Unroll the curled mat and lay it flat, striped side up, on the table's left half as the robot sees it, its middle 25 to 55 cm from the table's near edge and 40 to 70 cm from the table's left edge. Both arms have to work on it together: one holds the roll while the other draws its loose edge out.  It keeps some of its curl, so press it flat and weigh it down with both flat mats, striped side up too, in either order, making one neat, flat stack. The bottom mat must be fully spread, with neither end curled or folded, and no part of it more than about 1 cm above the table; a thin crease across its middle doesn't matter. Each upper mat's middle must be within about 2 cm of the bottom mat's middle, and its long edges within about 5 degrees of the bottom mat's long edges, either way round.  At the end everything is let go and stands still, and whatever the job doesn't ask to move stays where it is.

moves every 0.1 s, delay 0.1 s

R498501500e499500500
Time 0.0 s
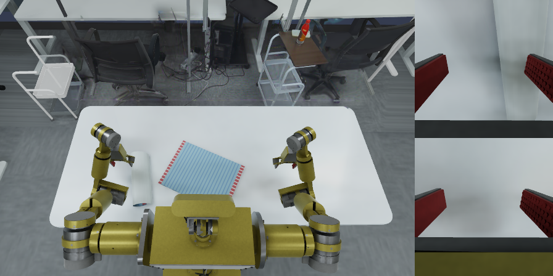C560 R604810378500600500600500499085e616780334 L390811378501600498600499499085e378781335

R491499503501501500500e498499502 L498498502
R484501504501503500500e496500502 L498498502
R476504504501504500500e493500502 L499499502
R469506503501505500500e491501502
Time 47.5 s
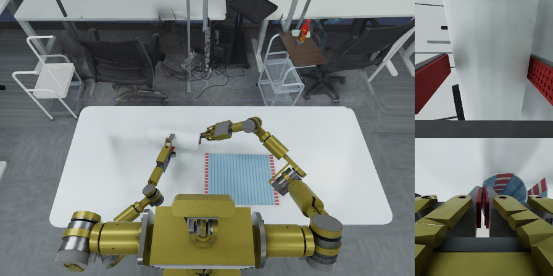C560 R491813427423562514482500402003e601761352 L454811422524530592495595470081e383805289

L503479498485501502500
L503478501485501501500
L503478503485501501500
L503477504486500502496
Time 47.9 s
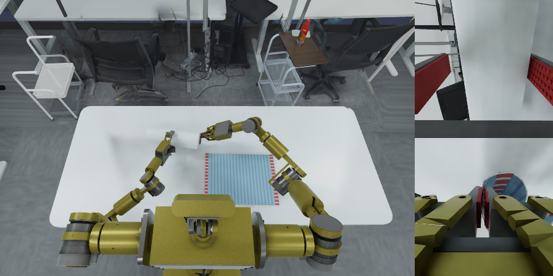C560 R491813427423562514482500402003e601761352 L454805422523553582490585448081e386801307

L503477505488500502500e530481544
L502485504494500501500e520489523
L502493502
hold
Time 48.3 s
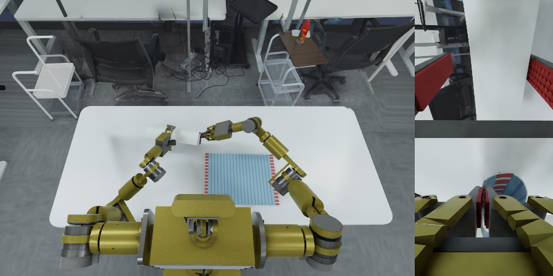C560 R491813427423562514482500402003e601761352 L455799423522561576489579440077e394795320

hold
hold
R500504500 L500496500494500501485
R500507500 L499493499489500502485
R500505499 L501490501493500501488
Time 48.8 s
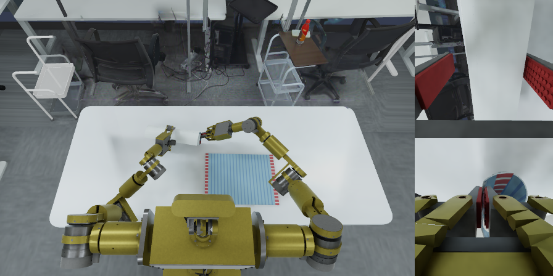C560 R491814428423562514482500402003e601761352 L454798422521568570488573433060e396793324

R500506499 L501492504496500500489
R500507500 L501495505495500500490e500486518
R500507500 L501495505495500501491e498484519
R500506500 L500495505497500501500
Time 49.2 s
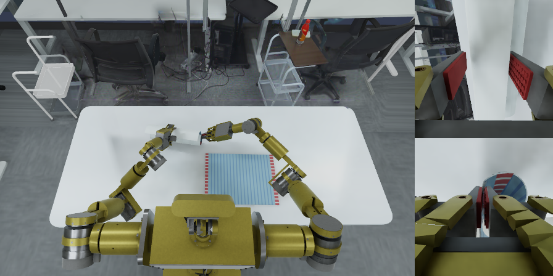C560 R492816428423563514482500402003e601762352 L455796424520573565486568428045e399787332

R500506500 L500497504498500501488
R500505500 L500499503497500501488
R500505500 L501500503497500500490
R500504500 L501500504e493492509
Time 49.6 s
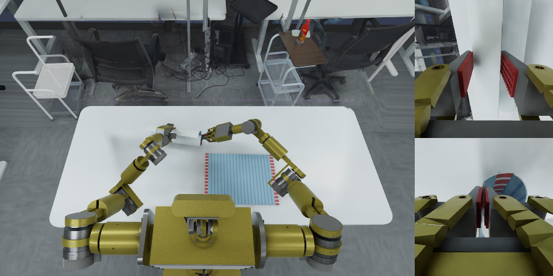C560 R492819428424563514482500402003e600762351 L455796425519576562486565425031e399783336

R500504500 L501500503498500500500e491491509
R500503500 L499500503
R500503500 L500499502
R500502500 L500501501499500501487
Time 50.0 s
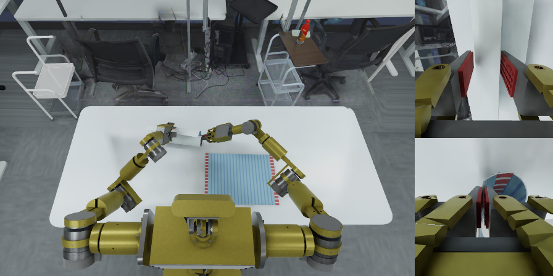C560 R492820428424563514482500402003e600763351 L455796426519577561485563424031e397781339

R500502500 L500501501498500501487
R500503499 L500501502498500500490e495492507
R500503499 L500501501498500500500e494493507
R500503500 L499501501
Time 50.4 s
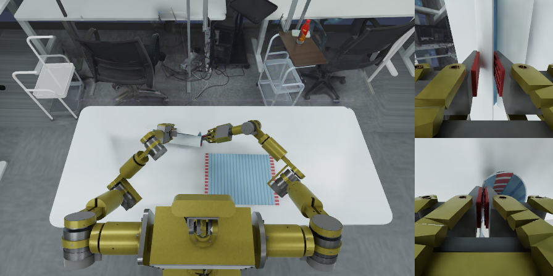C560 R492821428423563514482500402003e600763351 L455796426519579558485561422016e397779341

R500503500 L500501501498500500500
R500502500 L500501501
R500502500 L500500502498500500500
R500502500 L500501501e497492507
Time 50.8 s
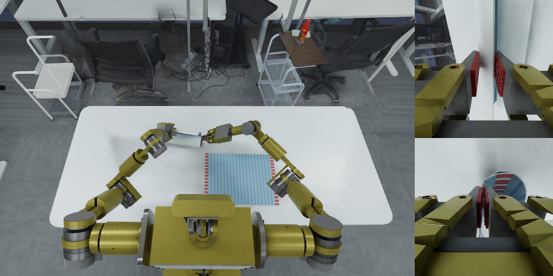C560 R492822428423563514482500402003e599763351 L455797427519581556485559420016e397777342

R500503500 L500501501498500501500e495492507
L499500501494500502484
L500498500490500502484
L501497500494500501491
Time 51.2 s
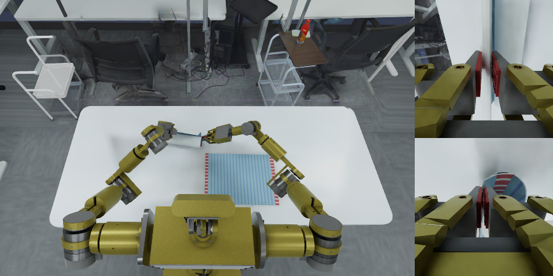C560 R492823428424563514482500402003e599764351 L454798427517586548485551415002e397773345

L501497501
hold
hold
hold
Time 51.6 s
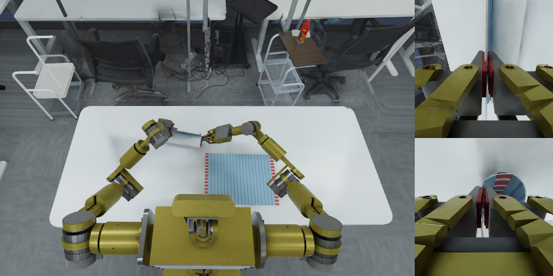C560 R492823428423563514482500402003e600765350 L454797427517586548485550415002e399770348

hold
R500502501500506502517 L502501503498500501499
R499505502500512504517 L503502507495499502499
R500509501500513504537 L503501509494499502499
R502511503501513503527 L503501509495499502499e502477514
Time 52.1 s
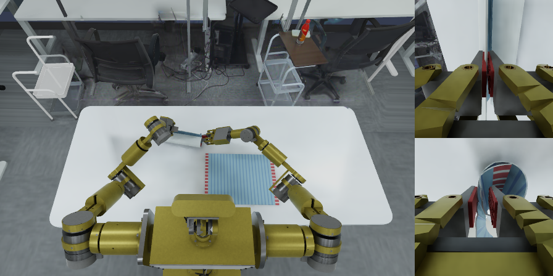C560 R490823429423559525468499405023e603771345 L455798429514589542483544412002e401765350

R501511503501513503539 L503501509495499502499e500475514
R500511503501512503525 L503501509495499503499
R499512504502512503537 L503501509495498503499
R499513505502513503525 L504501508495498502499
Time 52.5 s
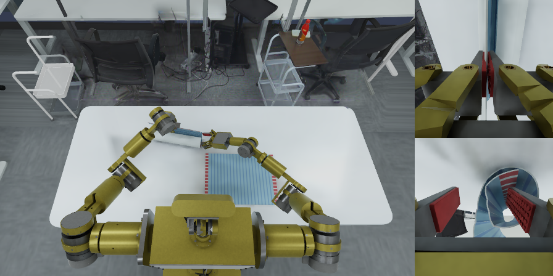C560 R492828432428555542450500413066e605781338 L456799433510593536483537409002e403757355

R497509495500504501517 L501502503496496501499e502482508
R495503486500495500505 L499502498498493500499e497489505
R496499488500494500500 L498502497499493501499
R497500488500494500500 L498503497499494501499
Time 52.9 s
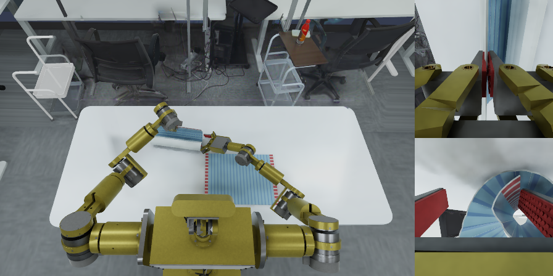C560 R489830428426554541451499413082e604784334 L457800433506594532489533406002e405752357

R497499488500493500500 L497504497499493500499
R497500488500494500500 L497504497499493499499
R497500488500494500500e502499501 L496506497498493500499e494495503
R498501486499493500500 L495507498498493500499e493493504
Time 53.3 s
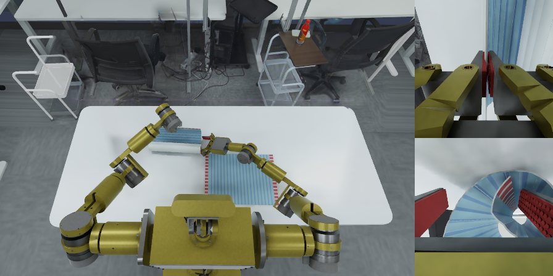C560 R488830422423554534460500408082e607782336 L456802431504595531498531405002e405752357

R497499488499494501500 L493506500499493500499
R497499488500494500500 L493509499498493500499
R498501486500494500500 L492510500498492500499
R498500487500494500500 L492510500498493500499
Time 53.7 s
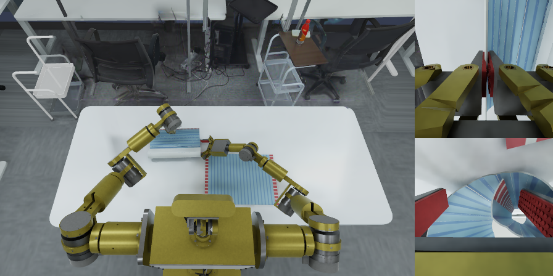C560 R486830417419553526469499405082e608781337 L453805431500596529507529404002e404751357

R498500487500494500500 L492510499498493500499e493499501
R497500487500494500500 L490509499499493499499e491499501
R497501487499494500500 L488509499499493500499
R499500493500496500500 L493506499499495500499
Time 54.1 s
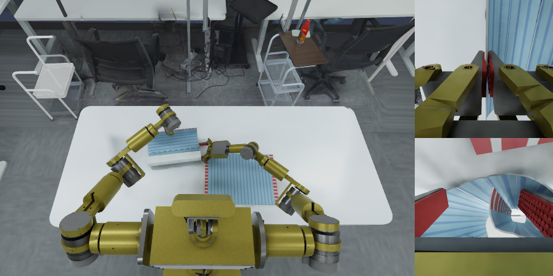C560 R485831410418554518479499402082e608780337 L449809431498596526516526405002e402751357

R499499494500496500500e496502499 L494506499499496499499
R498500490500495500500e496502499 L490508499498495499499
R497499489499495501500 L488509499498494500499e492499501
R498500490499496500500 L490508499499494500499e492498501
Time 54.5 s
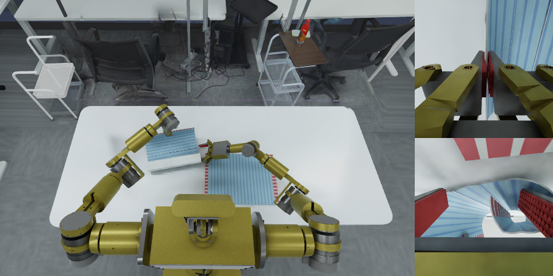C560 R486831407417554512485499401082e608780338 L446813430497597524522524405002e401752357

R498500491500496500500 L489507499499494500499
R498500490500495500500 L489508498498495499499
R498501490500495500500 L488508497498494499499
R498500490500496500500 L488508497498494499499
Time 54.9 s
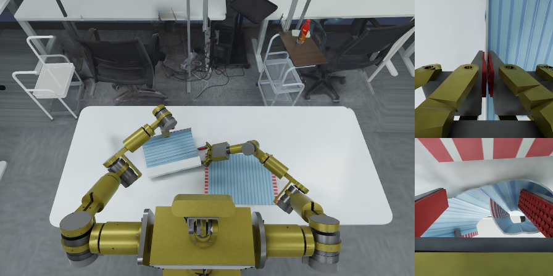C560 R485831403416554506492499400082e607779338 L442815429496598521529522407002e398753357

R499500494 L492505498499496500499
R499500494500497500500 L492504498500496500499
R498500492500496500500 L490506497499495499499
R498500491500496500500 L488508497498494499499
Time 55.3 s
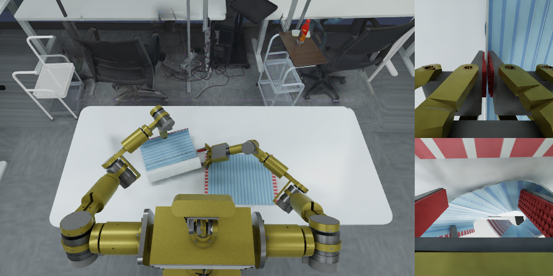C560 R484832400416554502497499400082e607779339 L438818428495598520534520408002e396754356

R498500491500496500500 L487508497499495499499
R499500492499496500500 L489506497499496499499
R499500492500496500500 L489505496499496500499
R498500492500496500500 L488505496499495500499
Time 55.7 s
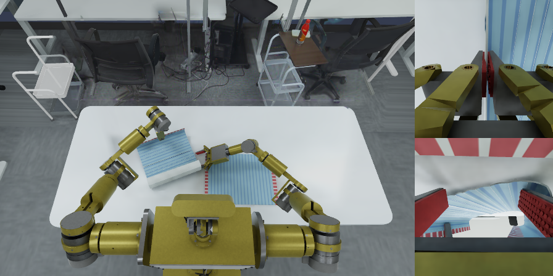C560 R484832396416554497503499400082e606778340 L433820427495598518540518410002e393756355

R498500492500496500500 L488506496498495499499
R498500492500496500500 L487505496498495499499
R498500492500497500500 L488504496499495499499
R498500492500497500500 L488504495499495499499
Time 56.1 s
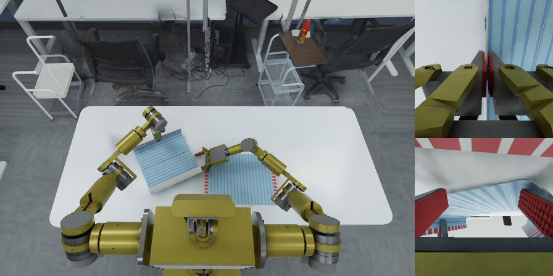C560 R483832393416554492509499400082e604777341 L428822425495599515545516412002e390758354

R499500491499496500500 L487504495499495499499
R499500491499496500500 L487504495499496499499
R498499492500497500500 L487504495499496499499
R498500492500496500500 L487504495499495499499
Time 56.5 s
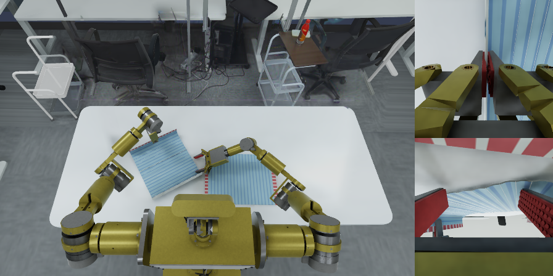C560 R482832389417554487514499401082e603777341 L423824423495599514550514415002e387760353

R499500494500497500500 L490503496499496500499
R499500495500498500500 L490503495499497500499
R499500493500497500500 L489503494499497499499
R499500493500497500500 L488503494499496499499
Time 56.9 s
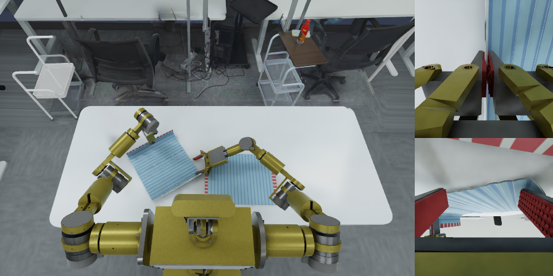C560 R482832386417554483519499402082e602776342 L419825421496599512554512417002e383762351

R498500493500497500500 L487503494499496499499
R499500493500497500500 L488504494499496499499
R499500494500497500500 L489503495499496500499
R499500496 L492502497
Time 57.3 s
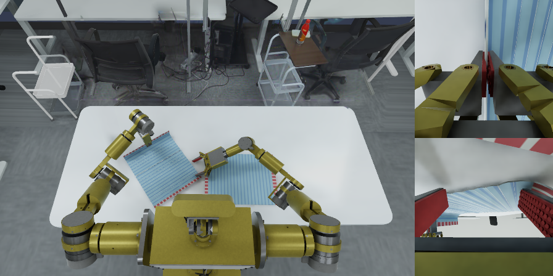C560 R481832383418554480524499403082e601776342 L414826418496599510558510419002e380764350

R499499496500498500500 L493502497499498499499
R500500496 L493502496499497499499
R499500496500498500500 L493502496
R499500496 L494502496
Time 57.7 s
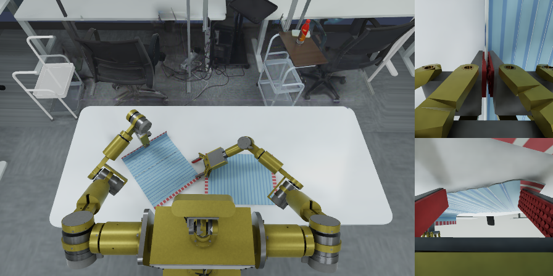C560 R481832381419554477526499404082e600776343 L411827417496600509561509421002e378765349

R499500497 L494501496500498500499
R500500497499499500500 L494501497
R500500497 L495502498499498499499
R500500498500499500500 L496501498
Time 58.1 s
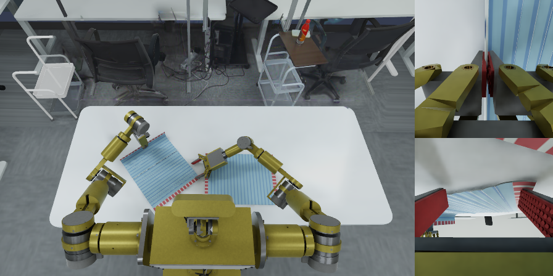C560 R481832380419554476528498404082e600775343 L409828416497600508562509422002e377766348

R500500498 L496501498
L497501498500498500499
R500500499500499500500 L497501498
R499500498 L497500498
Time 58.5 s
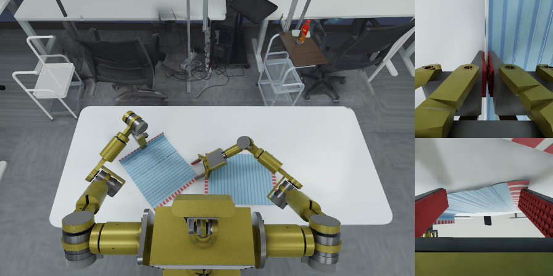C560 R481832379419554475529499404082e600775343 L407828415497600508563508423002e376766347

L497501498
R500500498 L497501499
R500500499500499500500 L498500499500498500499
R500500499 L498500499
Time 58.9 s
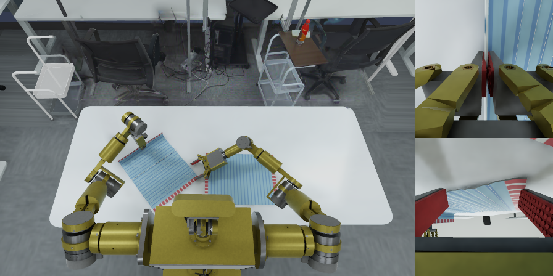C560 R481832379420554474530499405082e599775343 L406828414497600508564508423002e375767346

R500500499 L498501499
R500500498 L498501499
R500500498500499500500 L498501498499499500499
Re499495504 L498501498
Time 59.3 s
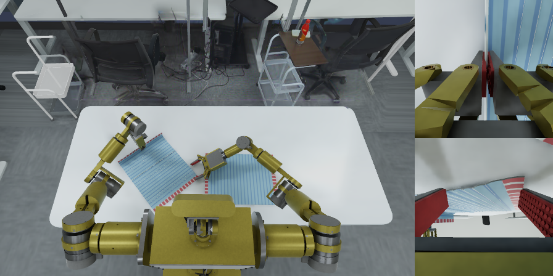C560 R480831378420554474530499405082e599775343 L406828414497600507564508424002e374767346

R500500499 L498500499
R500501499500499500500 L497500499500499499499
R500501498 L497500499
hold
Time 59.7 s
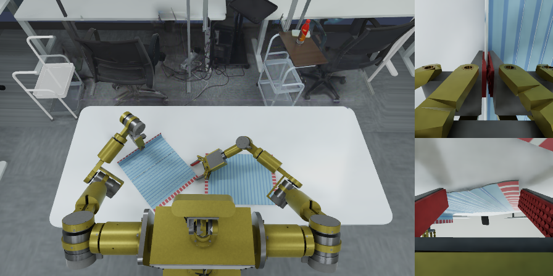C560 R480832378420554473531499405082e599775343 L405828413497600507565507425002e374767346

hold
hold
hold
hold
